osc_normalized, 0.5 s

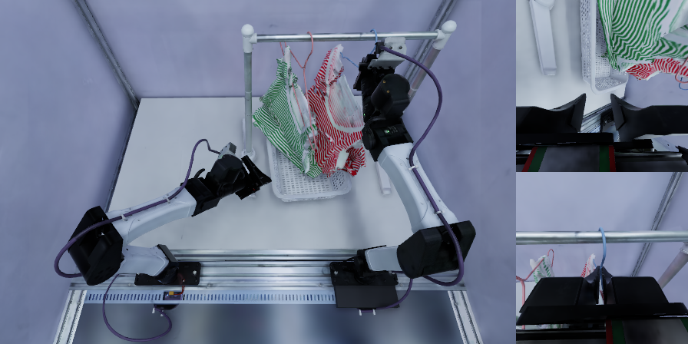R 448 -267 460, 98 -6 20, -7 -100 4, 4. L 248 11 168, 61 -55 -57, 10 -67 74, 51. Camera -175 3 951, 51 2 -86, 0 -100 -2

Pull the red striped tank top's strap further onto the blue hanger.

[0.006, 0.027, 0.000, 0.003, -0.012, 0.056, 1.00, 0.000, 0.000, 0.000, 0.000, 0.000, 0.000, -0.20]
